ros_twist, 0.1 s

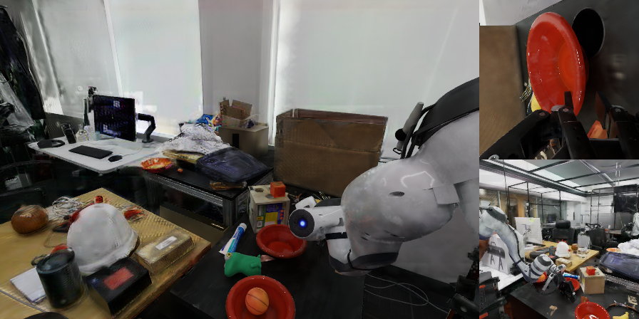R 567 -135 71, 15 -84 -53, -10 52 -85, 29. Camera 244 584 604, 71 -61 -35, -65 -76 1

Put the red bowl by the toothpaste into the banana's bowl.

twist: {linear: {x: 0.006, y: -0.065, z: -0.040}, angular: {x: 0.00, y: 0.00, z: 0.00}}
gripper: {position: 0.030}
